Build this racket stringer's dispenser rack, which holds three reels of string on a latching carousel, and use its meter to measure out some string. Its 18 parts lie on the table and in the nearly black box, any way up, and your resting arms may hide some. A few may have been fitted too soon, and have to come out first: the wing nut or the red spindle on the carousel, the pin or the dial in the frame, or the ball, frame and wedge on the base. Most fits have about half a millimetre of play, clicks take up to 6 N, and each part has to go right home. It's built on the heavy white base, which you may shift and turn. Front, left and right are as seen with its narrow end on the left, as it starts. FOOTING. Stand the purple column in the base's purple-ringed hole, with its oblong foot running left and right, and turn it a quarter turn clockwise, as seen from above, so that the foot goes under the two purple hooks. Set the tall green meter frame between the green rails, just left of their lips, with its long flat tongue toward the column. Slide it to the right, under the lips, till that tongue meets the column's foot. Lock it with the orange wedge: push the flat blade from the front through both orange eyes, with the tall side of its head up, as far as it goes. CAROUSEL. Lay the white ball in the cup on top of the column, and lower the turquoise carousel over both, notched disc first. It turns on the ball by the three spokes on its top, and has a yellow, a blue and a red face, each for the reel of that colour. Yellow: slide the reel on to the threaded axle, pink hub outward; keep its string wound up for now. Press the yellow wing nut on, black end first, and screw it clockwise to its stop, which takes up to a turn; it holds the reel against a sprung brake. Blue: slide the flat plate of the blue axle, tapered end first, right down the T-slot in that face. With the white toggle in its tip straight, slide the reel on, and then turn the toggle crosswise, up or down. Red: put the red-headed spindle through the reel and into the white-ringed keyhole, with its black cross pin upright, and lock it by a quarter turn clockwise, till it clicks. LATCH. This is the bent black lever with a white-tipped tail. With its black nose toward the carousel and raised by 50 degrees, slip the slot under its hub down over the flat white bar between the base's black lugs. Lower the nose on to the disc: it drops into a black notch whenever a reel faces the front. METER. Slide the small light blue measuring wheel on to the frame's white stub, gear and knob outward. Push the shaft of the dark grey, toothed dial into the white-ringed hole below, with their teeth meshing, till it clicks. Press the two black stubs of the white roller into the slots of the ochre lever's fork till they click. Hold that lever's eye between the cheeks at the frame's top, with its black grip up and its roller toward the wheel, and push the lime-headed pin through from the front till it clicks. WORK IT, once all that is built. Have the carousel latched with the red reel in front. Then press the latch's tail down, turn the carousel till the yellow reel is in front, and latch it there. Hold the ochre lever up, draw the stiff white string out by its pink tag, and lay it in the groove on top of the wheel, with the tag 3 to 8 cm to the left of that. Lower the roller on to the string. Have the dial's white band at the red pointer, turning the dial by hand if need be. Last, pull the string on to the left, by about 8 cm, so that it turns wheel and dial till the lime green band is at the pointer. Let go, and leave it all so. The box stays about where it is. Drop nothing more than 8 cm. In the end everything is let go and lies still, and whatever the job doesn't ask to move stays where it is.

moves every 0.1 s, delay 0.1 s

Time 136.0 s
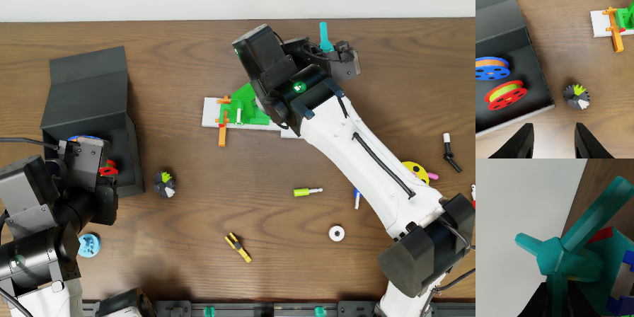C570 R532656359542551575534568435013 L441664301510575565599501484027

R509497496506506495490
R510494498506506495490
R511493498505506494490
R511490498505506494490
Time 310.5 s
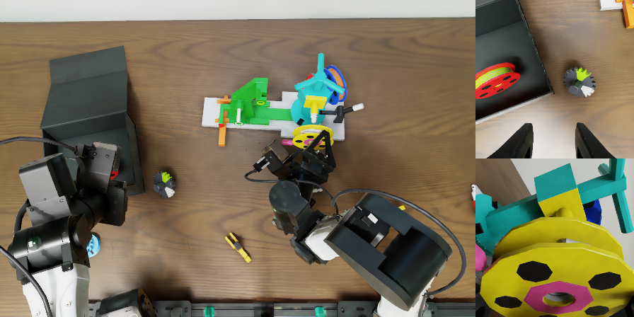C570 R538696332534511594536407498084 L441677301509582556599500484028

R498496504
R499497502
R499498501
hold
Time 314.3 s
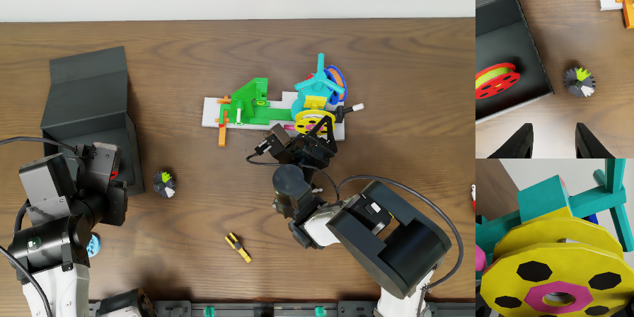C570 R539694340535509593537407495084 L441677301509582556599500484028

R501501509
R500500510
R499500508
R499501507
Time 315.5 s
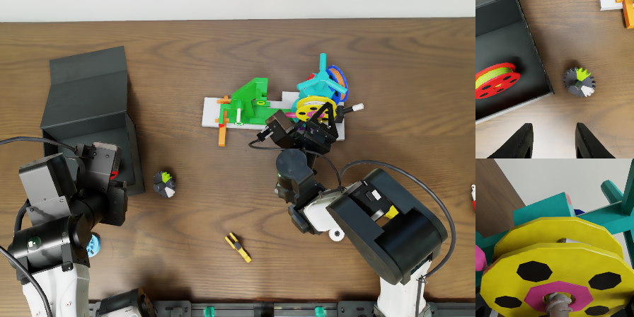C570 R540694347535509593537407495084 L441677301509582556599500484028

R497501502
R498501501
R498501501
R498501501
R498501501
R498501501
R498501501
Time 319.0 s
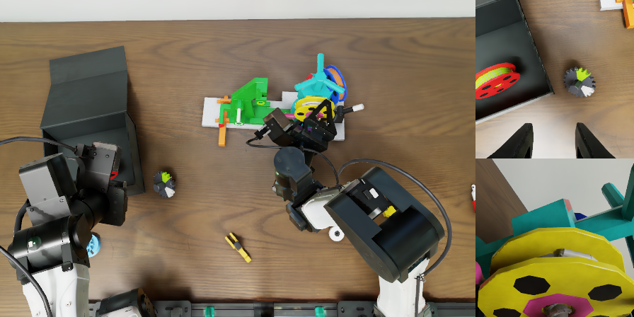C570 R539694348535509593537407495091 L441677301509582556599500484028

hold
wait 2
R498500485499500499500
R495500471
R496496472500501499500
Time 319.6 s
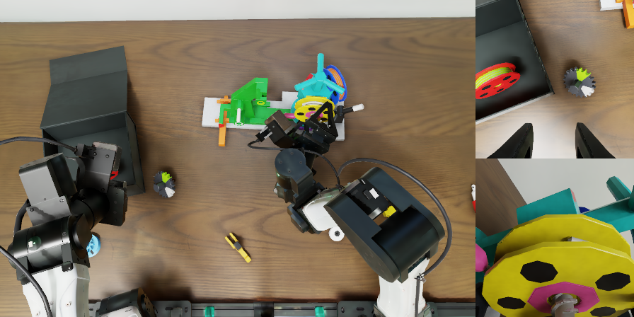C570 R540695348535510593536407496091 L441677301509582556599500484028

R494491471498500497500
R495488471495500495500
R505486478493500493500
R513487489492500493500
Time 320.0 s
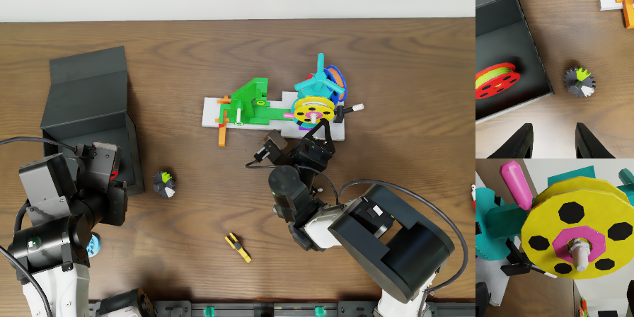C570 R539698338535515593527404505091 L441677301509582556599500484028

R517495493489499491500
R517499493487497490500
R515500492486495490464
R514501492486495490464
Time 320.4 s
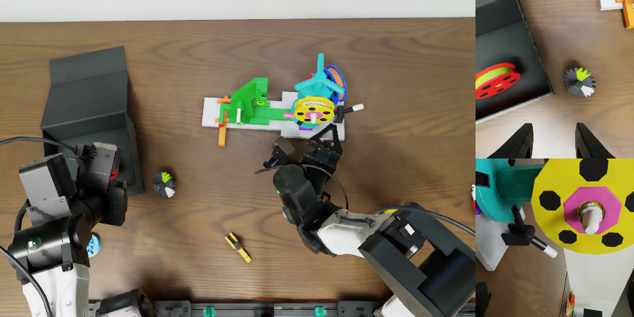C570 R545699333537526589512403523082 L441677301509582556599500484028

R514503492485494490483
R515504492484494490500
R515503492483494491500
R514502493483494492500
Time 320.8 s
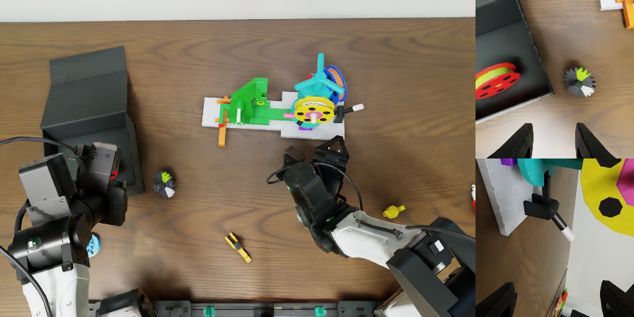C570 R552703329538539584497410543056 L441677301509582556599500484028

R512498497484493494500
R510494500486493495500
R510494498485493496500
R511495496483493497500
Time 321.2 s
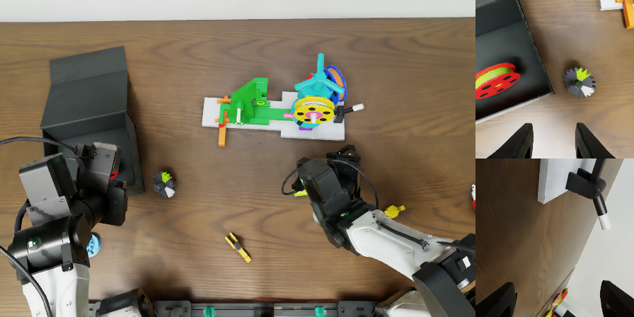C570 R559707325540552575487422561056 L441677301509582556599500484028

R512495494483493498500
R512494493483493499500
R510493491483493500500
R510492490483493501500
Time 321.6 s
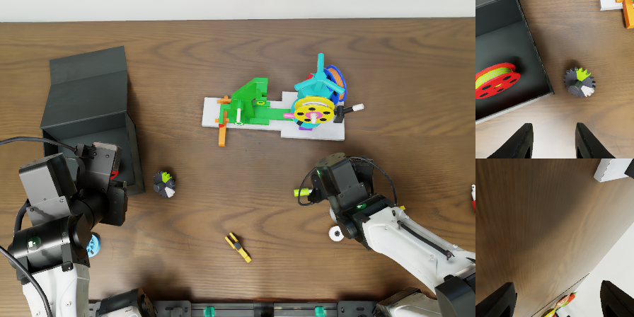C570 R568711318541569559479444580056 L441677301509582556599500484028

R509491490483493503500
R509490489483493504500
R507488488483493505500
R506487487483492506500
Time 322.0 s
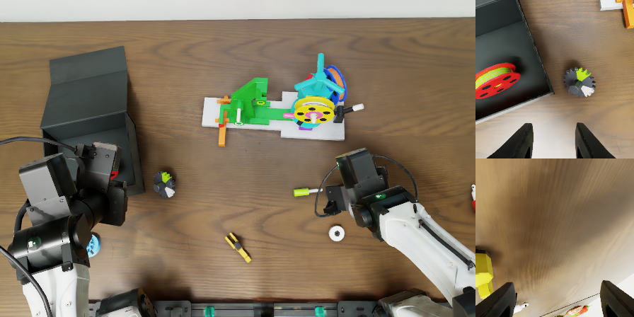C570 R575712310541582540477467592056 L441677301509582556599500484028

R505486487483493508500
R504486486483493509500
R502486486485493510500
R501488488488494510500
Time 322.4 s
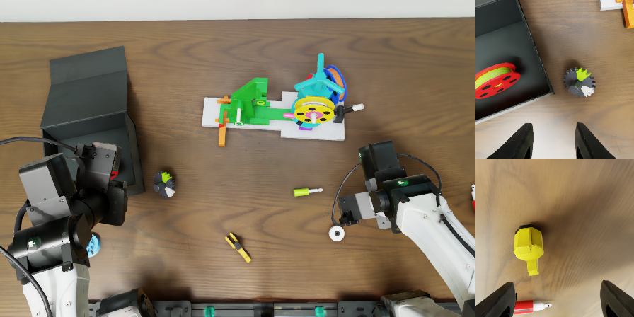C570 R579711301535592518476490597056 L441677301509582556599500484028

R499489493492494509500
R498494501497495507500
R498498506500496505500
R499501507501496503500
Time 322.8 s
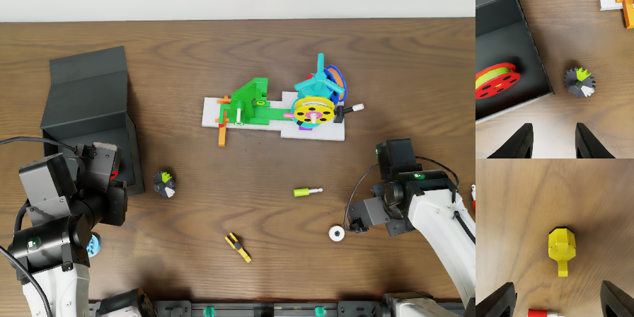C570 R581711296528596507474501596056 L441677301509582556599500484028

R500503505501497502500
R500506503
R501508499498498501500
R501509497497498501500
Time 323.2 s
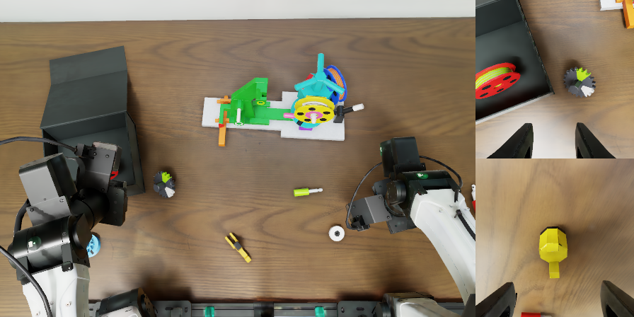C570 R581712298526596509472498596056 L441677301509582556599500484028

R501507497
R500504498
R499502498
R499501499
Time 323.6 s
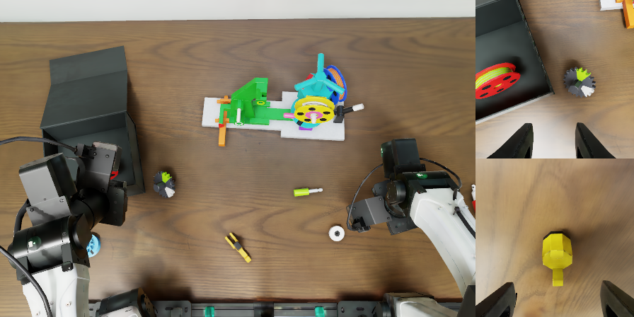C570 R582714298526596508472500596056 L441677301509582556599500484028

hold
hold
hold
R501504500
R502507500
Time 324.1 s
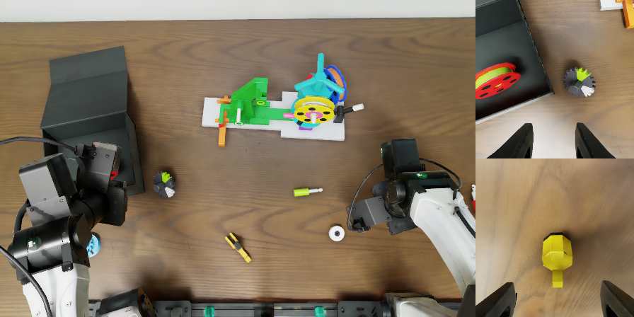C570 R582714298525596508471500596056 L441677301509582556599500484028

R502508500499499501500
R502508500
R502508501
R502507501
